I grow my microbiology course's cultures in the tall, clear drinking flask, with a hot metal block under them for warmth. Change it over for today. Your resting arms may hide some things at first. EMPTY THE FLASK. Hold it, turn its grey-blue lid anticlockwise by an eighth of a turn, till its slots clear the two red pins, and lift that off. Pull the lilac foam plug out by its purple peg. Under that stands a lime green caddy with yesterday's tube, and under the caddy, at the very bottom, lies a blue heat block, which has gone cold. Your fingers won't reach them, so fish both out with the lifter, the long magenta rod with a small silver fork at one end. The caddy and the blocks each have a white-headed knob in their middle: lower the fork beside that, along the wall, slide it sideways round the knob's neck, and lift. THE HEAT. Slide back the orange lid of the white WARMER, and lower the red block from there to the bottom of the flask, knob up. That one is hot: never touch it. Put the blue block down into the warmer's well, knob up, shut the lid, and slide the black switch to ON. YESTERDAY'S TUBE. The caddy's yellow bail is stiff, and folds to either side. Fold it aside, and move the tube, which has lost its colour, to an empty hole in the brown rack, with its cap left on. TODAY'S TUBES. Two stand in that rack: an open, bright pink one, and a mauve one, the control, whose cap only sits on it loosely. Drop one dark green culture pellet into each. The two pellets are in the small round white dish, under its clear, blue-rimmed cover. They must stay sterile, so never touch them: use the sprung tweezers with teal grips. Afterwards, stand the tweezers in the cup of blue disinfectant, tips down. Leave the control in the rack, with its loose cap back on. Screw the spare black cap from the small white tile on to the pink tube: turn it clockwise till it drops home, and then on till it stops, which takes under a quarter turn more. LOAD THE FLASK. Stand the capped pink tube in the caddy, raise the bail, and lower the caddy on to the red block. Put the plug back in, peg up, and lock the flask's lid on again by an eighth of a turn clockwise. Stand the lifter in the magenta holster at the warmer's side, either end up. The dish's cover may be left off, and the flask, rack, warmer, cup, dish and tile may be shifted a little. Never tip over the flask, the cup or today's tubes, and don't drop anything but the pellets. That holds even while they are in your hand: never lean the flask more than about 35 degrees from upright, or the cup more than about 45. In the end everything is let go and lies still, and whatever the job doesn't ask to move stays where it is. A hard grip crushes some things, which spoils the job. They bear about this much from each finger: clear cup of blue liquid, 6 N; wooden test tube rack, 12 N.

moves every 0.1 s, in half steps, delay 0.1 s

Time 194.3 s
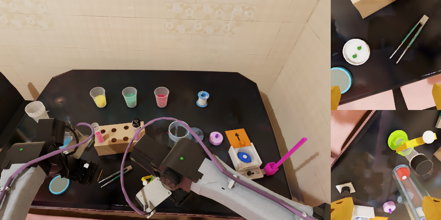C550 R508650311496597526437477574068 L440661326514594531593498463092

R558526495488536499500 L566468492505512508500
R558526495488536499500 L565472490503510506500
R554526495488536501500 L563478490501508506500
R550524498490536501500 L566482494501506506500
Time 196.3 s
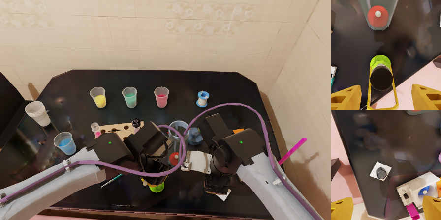C550 R542654319501598521526480594068 L495655324531590530580492440049

R543526538499550512500 L499512508508494505500
R541526539499550512500 L497512508506494505500
R544532542499552512500 L495514506507494507500
R544536544499552512500 L495514506507496507500
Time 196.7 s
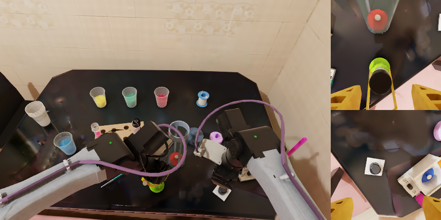C550 R550655324501597523552480583068 L496655324531590531580492441049

R546540546499552514500 L494514505507496507500
R548542546497552514500 L494508505504496504500
R551546550497552514500 L496502504
R551546554499550514500
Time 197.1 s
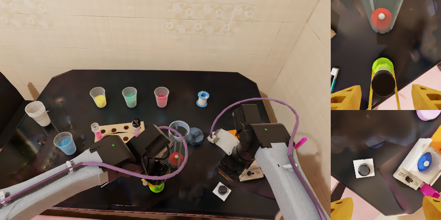C550 R559658330502597523574483565068 L495657325528590533582496442049

R554546562501550516460
R556544567503552516460
R557546575505550516479
R555542584507548515500
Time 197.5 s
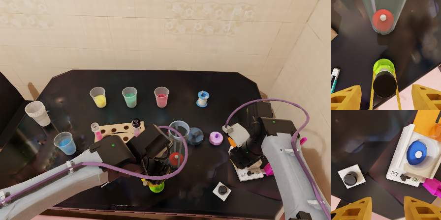C550 R569664336502598521589489543029 L495657325528590534582496443049

R543532575509536513500
R537532579509532511500
R533536579507526511500
R531540582507524509500
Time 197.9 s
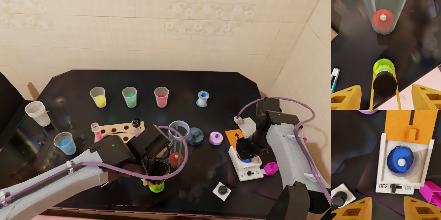C550 R575667346501597523596493527029 L495657325528590534582496443049

R528540566505520510500
R515538557503514506500
R508534551503510506500
R504534550500506504500
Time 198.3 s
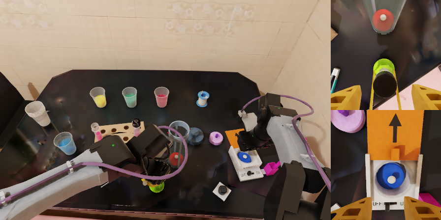C550 R578671353500597524598495519029 L495657325528590534582496443049

R502534544
R499532538
R499530534
R498528528
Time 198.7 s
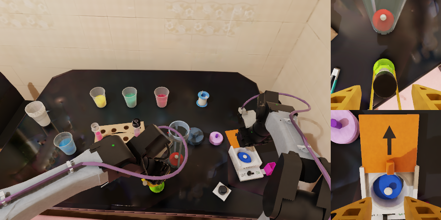C550 R579673357500597524598496517029 L495657325528590534582496443049

R499528530
R497528532
R497528532
R496526528
